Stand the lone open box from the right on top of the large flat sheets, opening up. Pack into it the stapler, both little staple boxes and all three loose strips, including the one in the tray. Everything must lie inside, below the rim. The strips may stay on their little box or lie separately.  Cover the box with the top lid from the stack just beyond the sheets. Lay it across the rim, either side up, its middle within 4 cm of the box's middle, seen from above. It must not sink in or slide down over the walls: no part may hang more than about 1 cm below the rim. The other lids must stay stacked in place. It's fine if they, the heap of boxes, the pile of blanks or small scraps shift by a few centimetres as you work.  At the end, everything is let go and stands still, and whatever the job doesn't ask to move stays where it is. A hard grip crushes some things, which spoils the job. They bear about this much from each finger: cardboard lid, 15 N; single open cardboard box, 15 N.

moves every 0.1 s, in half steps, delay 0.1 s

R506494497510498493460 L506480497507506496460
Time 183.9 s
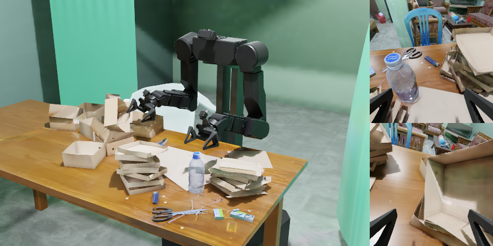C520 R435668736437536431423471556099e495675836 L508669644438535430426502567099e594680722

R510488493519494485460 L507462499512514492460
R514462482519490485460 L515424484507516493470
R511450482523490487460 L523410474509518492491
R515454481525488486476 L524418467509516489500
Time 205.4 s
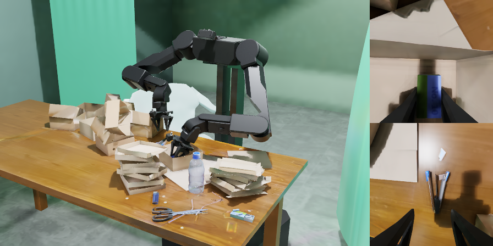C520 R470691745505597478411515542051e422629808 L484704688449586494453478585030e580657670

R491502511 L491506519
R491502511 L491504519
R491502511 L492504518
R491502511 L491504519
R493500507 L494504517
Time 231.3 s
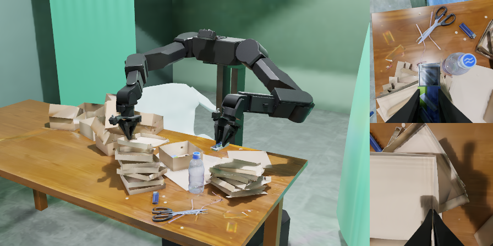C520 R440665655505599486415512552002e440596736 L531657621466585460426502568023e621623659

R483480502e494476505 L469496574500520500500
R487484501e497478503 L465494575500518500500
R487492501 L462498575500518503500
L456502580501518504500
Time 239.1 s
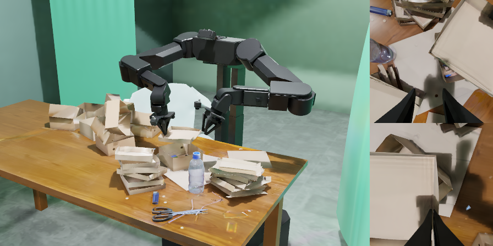C520 R477677692513599502407512535002e431603748 L520662664453588490477499597037e618613654

R494540503 L518488478497500497500
R494546505 L518488475
R495544507 L515488475
R496532504 L515490478496498498500
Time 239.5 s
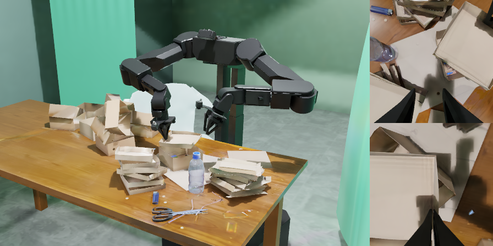C520 R477682692513599501407512535002e431607748 L521662663454588491479499598037e620611655

R496526501e504528504 L515490481
R496526501e504530504 L515490478
R501530504 L515488478
R500524500 L515490478497498500500
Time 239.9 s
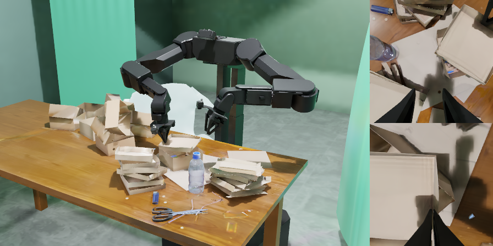C520 R476686693512599502407511534002e432610749 L522661663454589492480499598037e621610655

R497520497 L514488479
R499518499 L512490478496496498500
R497514500 L511492482
R497510500 L509492483
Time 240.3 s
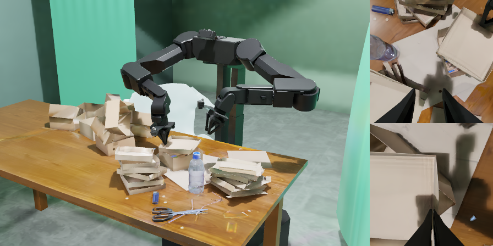C520 R476687693513599502407511535002e432611749 L523661662454588492480498598037e622609655

R497510500 L511492485
R499510499 L511492485
R499510499 L508494488
R499506499 L503496494
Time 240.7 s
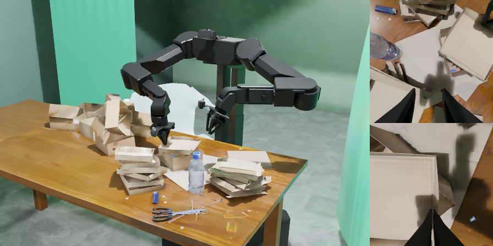C520 R476689693513599502407511536002e432612749 L524660660454588491479500598037e622608655

hold
hold
hold
hold
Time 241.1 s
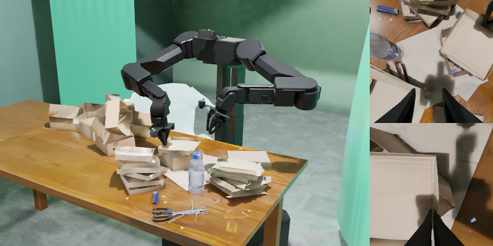C520 R475689693513599502407511536002e432612749 L524660660454588490479500598037e623608656

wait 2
R501500501500500500518
R501500501500500500518
R501500501500500500512
hold
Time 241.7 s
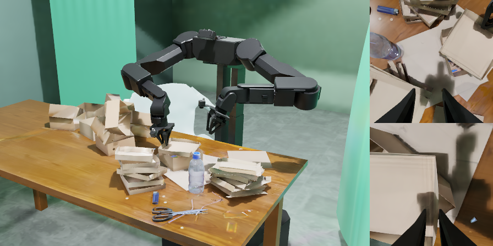C520 R475689693513599502407511536019e432612749 L524660660454588490479500598037e623608656

hold
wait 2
R500480500
R499462499
R497440500499498501500
